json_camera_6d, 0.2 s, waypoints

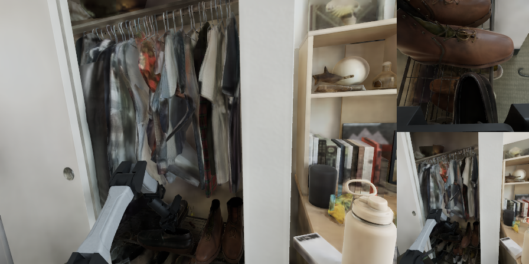R -122 480 960, 68 71 20, -21 45 -87, 36. Camera 492, -6 -98 -18
{"arm": {"position": [-0.122, 0.480, 0.960], "rotation": [0.706, -0.545, -0.452, -0.208, 0.451, -0.868], "gripper": 0.036}}

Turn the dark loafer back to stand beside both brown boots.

{"arm": {"position": [-0.113, 0.488, 0.970], "rotation": [0.706, -0.539, -0.460, -0.207, 0.464, -0.862], "gripper": 0.036}}
